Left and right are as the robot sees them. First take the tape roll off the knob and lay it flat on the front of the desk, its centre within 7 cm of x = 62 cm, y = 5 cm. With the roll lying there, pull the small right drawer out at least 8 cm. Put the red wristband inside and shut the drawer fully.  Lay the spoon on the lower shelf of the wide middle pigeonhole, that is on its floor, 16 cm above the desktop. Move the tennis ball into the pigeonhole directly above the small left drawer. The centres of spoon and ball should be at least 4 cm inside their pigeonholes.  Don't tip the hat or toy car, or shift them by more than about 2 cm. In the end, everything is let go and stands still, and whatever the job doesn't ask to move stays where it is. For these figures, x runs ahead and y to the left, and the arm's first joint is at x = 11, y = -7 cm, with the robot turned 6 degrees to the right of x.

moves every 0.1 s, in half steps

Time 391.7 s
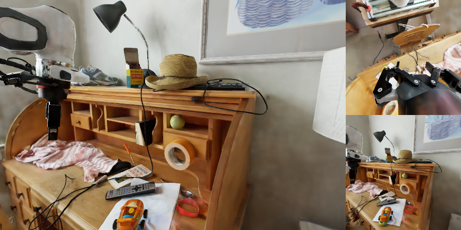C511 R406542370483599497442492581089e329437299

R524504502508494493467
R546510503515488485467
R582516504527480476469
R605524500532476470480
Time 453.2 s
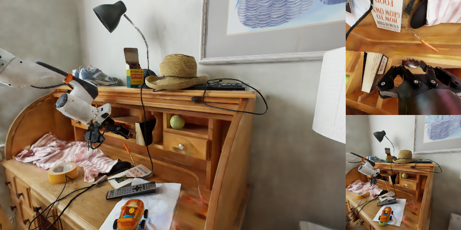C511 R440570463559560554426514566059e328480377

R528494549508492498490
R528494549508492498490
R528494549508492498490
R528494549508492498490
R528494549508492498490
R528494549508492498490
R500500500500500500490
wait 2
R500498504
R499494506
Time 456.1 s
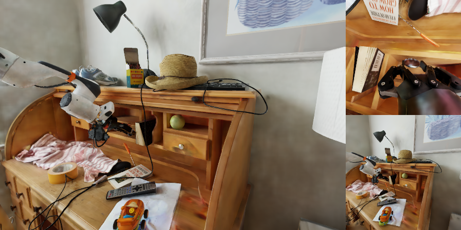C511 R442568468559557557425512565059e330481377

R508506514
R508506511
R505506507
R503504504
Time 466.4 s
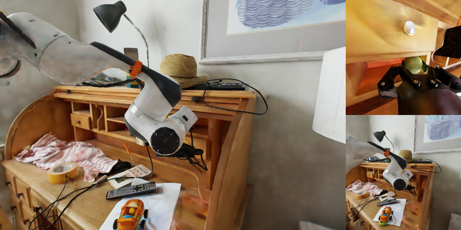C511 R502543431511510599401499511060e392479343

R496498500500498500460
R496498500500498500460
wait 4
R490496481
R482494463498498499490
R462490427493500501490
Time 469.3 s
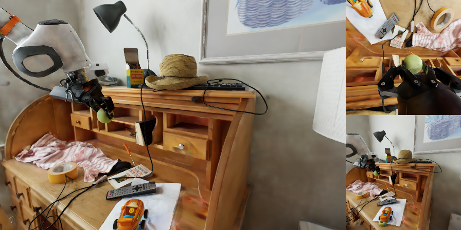C511 R428535419515586549411490545060e340437311

R426494548489520499490
R406500567490522497490
R387506589493524492490
R377510604498524487490
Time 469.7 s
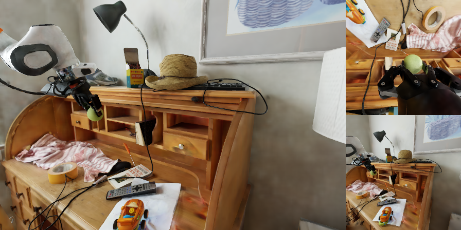C511 R411535429521589541415495553060e337437313

R378514611502524488490
R383518614505522487490
R393518621512518486490
R399514634517512486490
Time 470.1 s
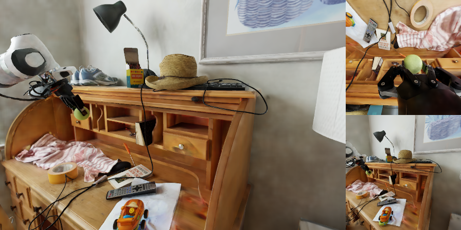C511 R389538444532586539420503560060e335438318

R407510650528500486490
R414508658537492486490
R443508624532492492490
R446510619531488494490
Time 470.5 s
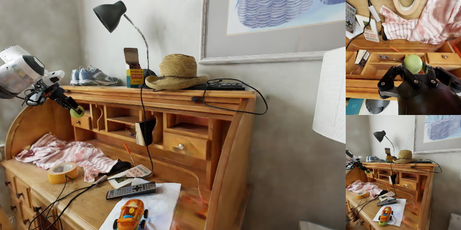C511 R377539460538578550418503558060e338440326

R460504599527488497490
R448500611531484494490
R454502596527486497490
R441504611532484492490
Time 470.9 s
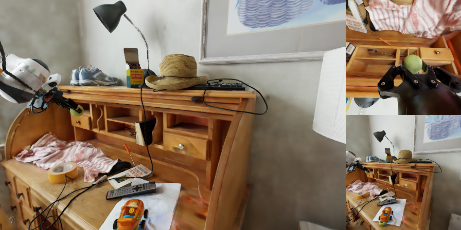C511 R369539473538567564414501551060e342443335

R452504597525486496490
R435504619532482492490
R427504638539478487490
R415506656545476484490
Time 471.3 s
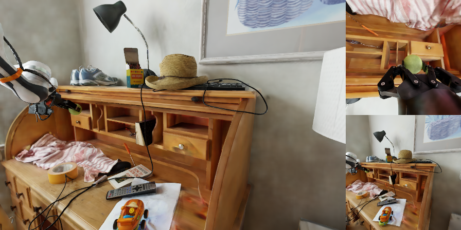C511 R359539487535552578409501541060e343448343

R415508652542478486490
R420512638537480491490
R449510597525488496490e520554568
R477508563513494500490e520538543
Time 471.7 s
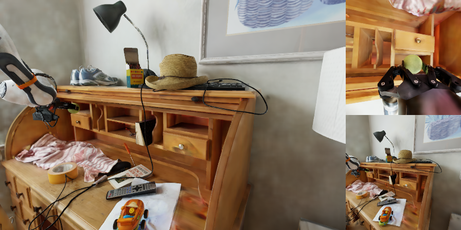C511 R348540502530537588405502532060e344454354

R496504537507498504490
R506498522
R507498515
R502500513
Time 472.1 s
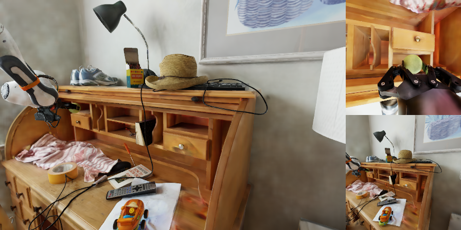C511 R348540505530535589405501531060e345456356

R501504510
R498506508
R500506504
R499504502
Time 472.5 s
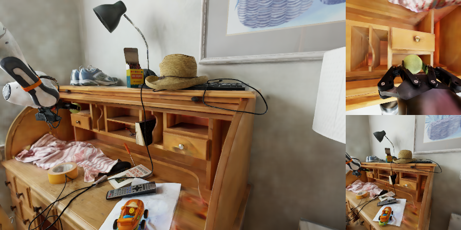C511 R348540507529535589405499531060e346457357

hold
hold
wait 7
R507500513506502497490
R511502529510504494490
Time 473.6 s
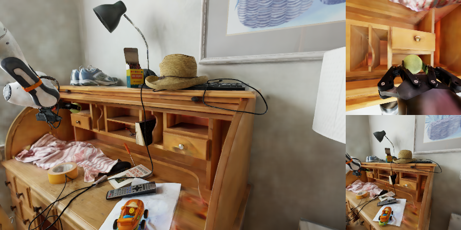C511 R348540507529534590405499531060e346457357

R518508551515506493490
R520516568520506493490
R521520582519506494490
R523522590516506495490
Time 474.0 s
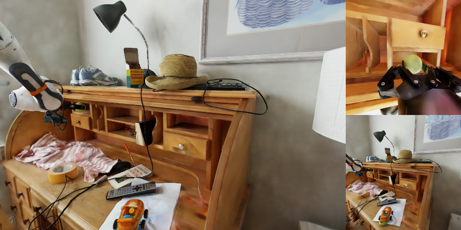C511 R352540514534524591406500535060e347463362

R524516593514506496490
R528506595514506496490
R527502588510504494490
R523502579508502493490
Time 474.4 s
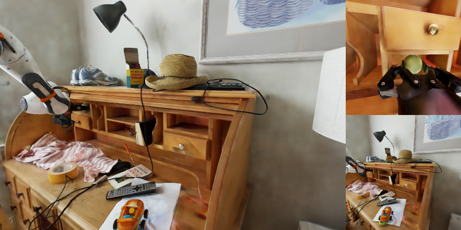C511 R357542525536518591407498537060e349472369

R517504564504502493490
R511504554501500494490
R502506538
R497506526
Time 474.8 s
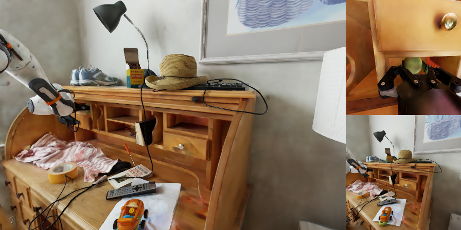C511 R360542531538515591408498539060e350477373

R493506517496498495490
R491506513496496495490
R490506510496496495490
R491506509
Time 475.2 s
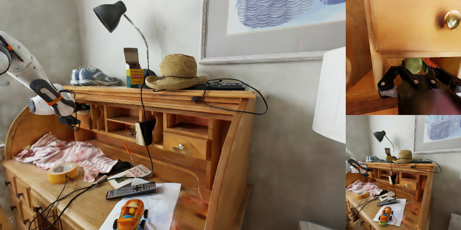C511 R360541532538515591408499538060e349479373

R493506505
R497506501
R501506498
R504506497
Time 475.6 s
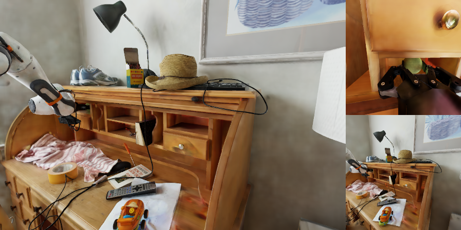C511 R358542533537515592407501537060e349479374

R504506497
R502504496
R502502496
hold
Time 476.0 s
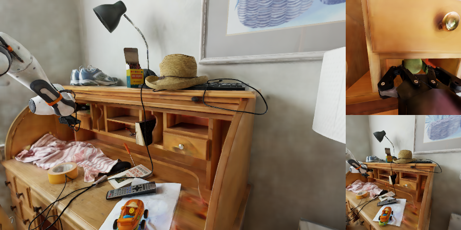C511 R359542533537515592407500537060e349480374

hold
hold
R501500498500500500517
R501500498500500500517
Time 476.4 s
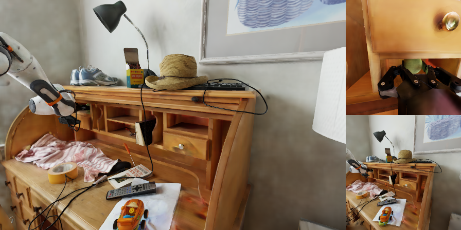C511 R359542533537516592407500537063e349480374

R501500498500500500517
R501500498500500500510
hold
hold
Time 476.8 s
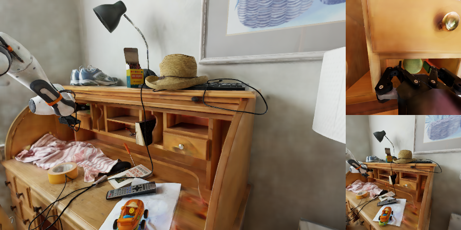C511 R359542533537516592407500537076e349479374

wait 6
R494500485
R488498473497500501500
R479496450495500502500
R474490431494500503500
R471482407490498506500
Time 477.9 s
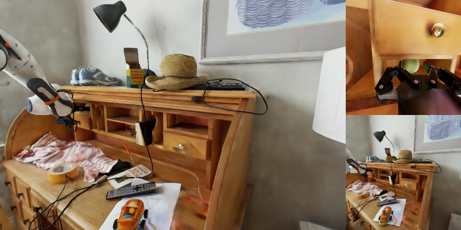C511 R356544529536519592407501536076e348475372

R469478390487496507500
R471478382485496507500
R475480379482494508500
R485482407487496507500
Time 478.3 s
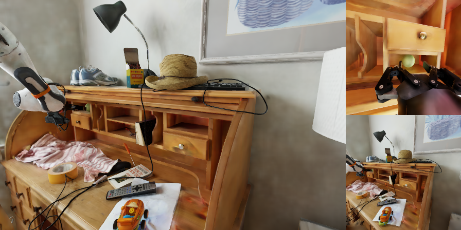C511 R351542516532527591405502532076e347465364

R495486438494500506500
R500490463
R500498479
R500498487
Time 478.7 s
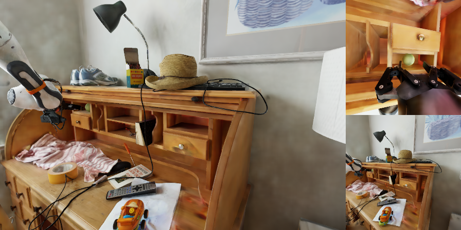C511 R350541511531530590405502532076e347460360

R500496491
R501492494
R502490496
R502492496
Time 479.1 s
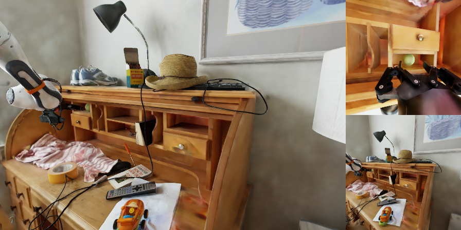C511 R350541510531530590405500533076e347459359

R501496498
hold
hold
hold
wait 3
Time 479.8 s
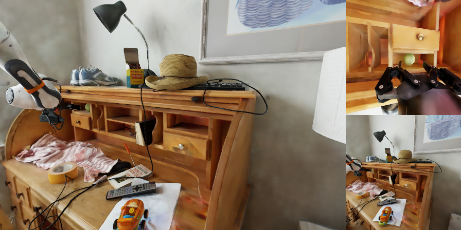C511 R350540509531530590405500533076e346459359

hold
hold
hold
hold
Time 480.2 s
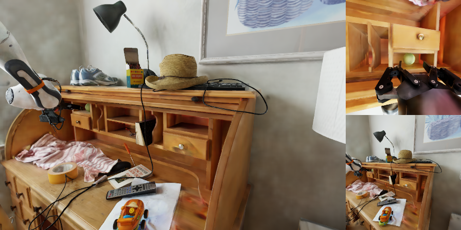C511 R351540509531529590406500533076e346459359

hold
hold
hold
hold
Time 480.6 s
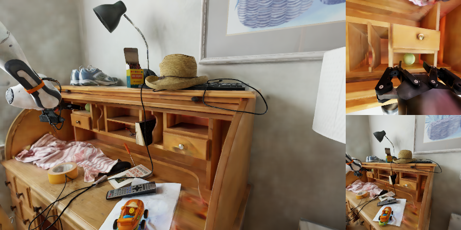C511 R351540509531529590406500533076e346459359

hold
